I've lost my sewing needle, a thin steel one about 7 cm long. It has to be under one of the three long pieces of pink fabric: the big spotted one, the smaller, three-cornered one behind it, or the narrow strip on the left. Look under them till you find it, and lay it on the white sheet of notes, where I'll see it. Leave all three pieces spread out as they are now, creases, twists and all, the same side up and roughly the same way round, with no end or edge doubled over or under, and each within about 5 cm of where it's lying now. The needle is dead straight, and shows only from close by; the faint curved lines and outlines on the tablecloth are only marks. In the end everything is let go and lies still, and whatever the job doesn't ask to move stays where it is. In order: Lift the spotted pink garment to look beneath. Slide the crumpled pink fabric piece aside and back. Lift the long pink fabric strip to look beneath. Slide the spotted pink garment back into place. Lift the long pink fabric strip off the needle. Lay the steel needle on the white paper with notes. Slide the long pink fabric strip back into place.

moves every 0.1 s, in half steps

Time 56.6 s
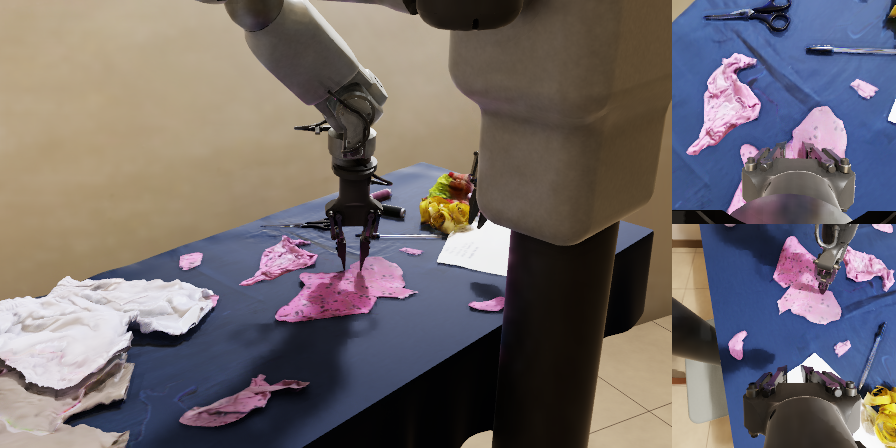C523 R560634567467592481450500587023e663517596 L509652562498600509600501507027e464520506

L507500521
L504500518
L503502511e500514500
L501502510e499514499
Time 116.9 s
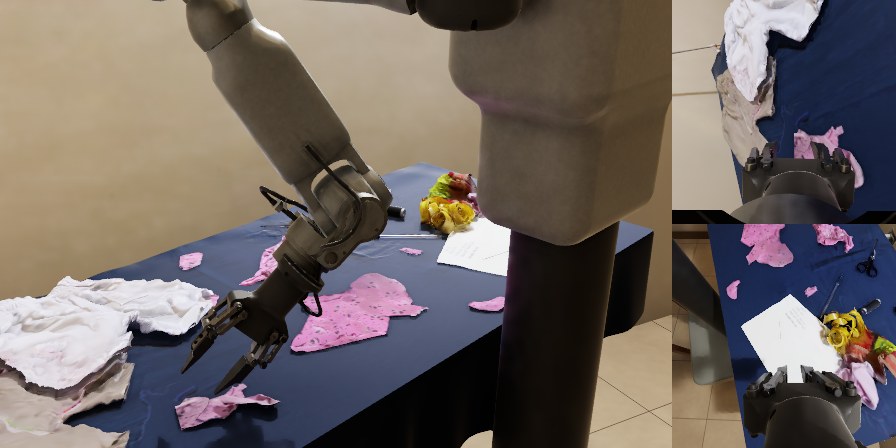C523 R594620600467592481450500587023e689520563 L458646469433571479568570521055e456518492

hold
hold
hold
L499504499
L496508499
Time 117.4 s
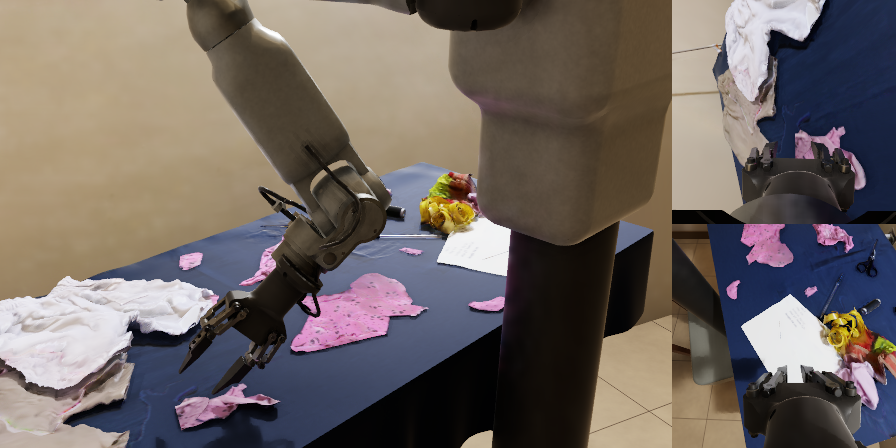C523 R594620600467592481450500587023e689520563 L458646469433571479568571521055e456518493

L499508499
L500508497e513500524
L499512499e514502528
L496508499
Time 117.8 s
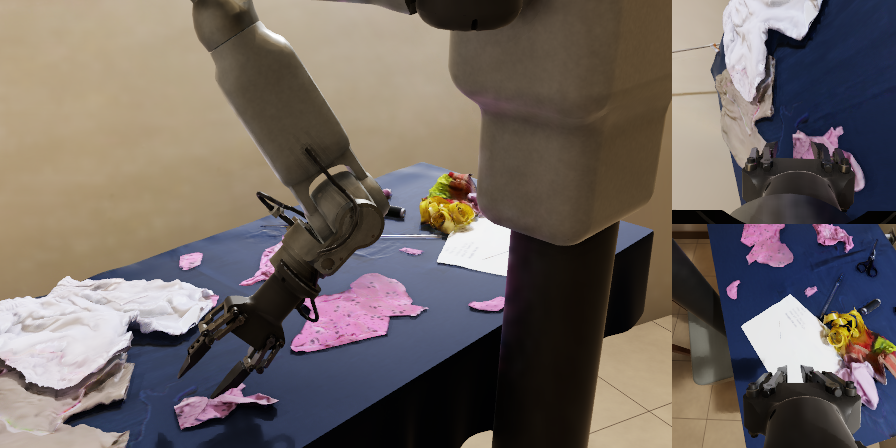C523 R594620600467592481450500587023e689520563 L457648469433571479568571521055e458519496

L499504496
hold
hold
hold
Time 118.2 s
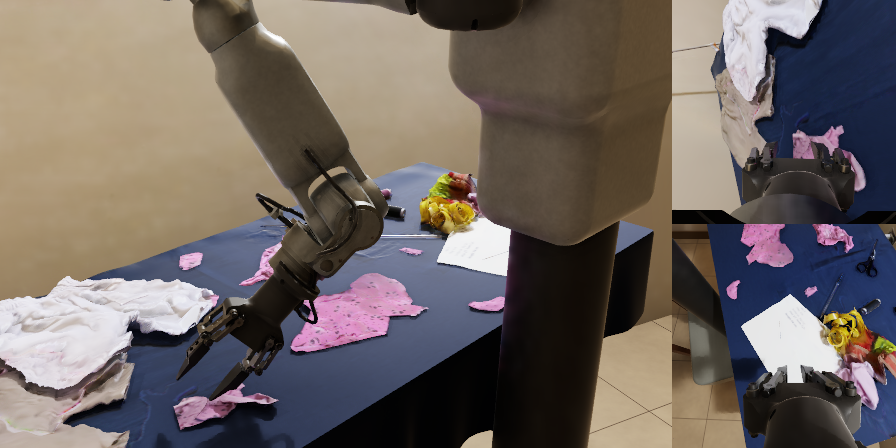C523 R594620600467592481450500587023e689520563 L457648468433571479568571521055e458519496

hold
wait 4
L497500500
L493500499
L490498499
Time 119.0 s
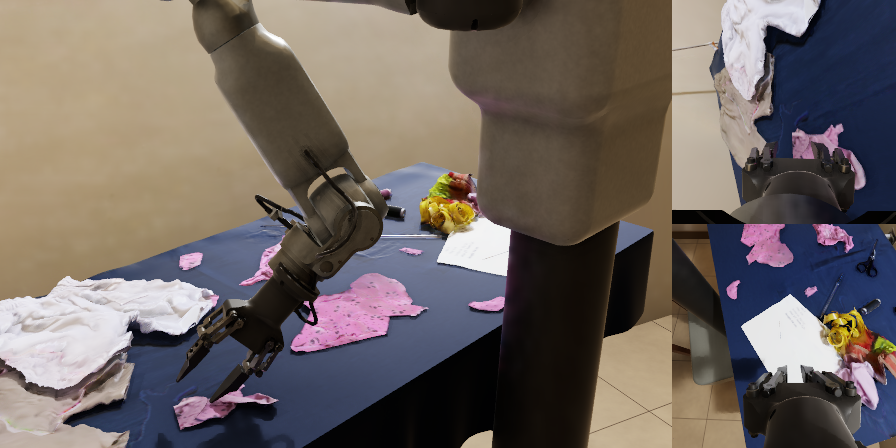C523 R594620600467592481450500587023e689520563 L457648468433571479568570521055e458519496

L489496500
L490494501
L492494500
L493492499
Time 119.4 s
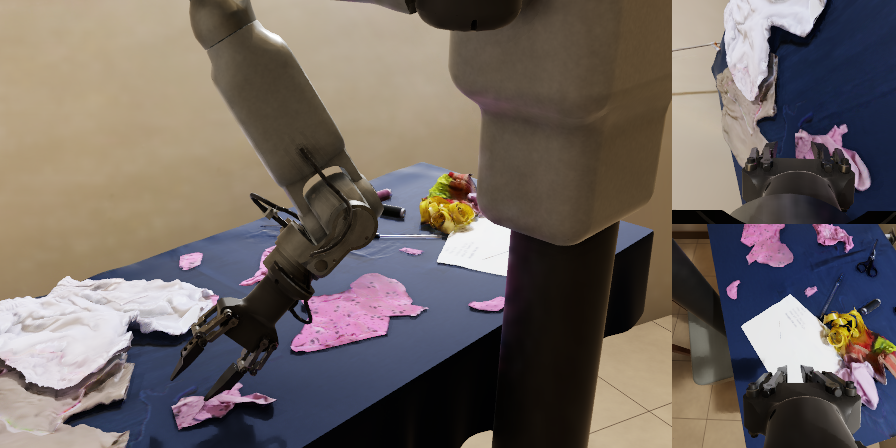C523 R594620600467592481450500587023e689520563 L455647467433571479568571521055e457518495

L493492499e504486507
L496494501e506490508
L499496501
hold
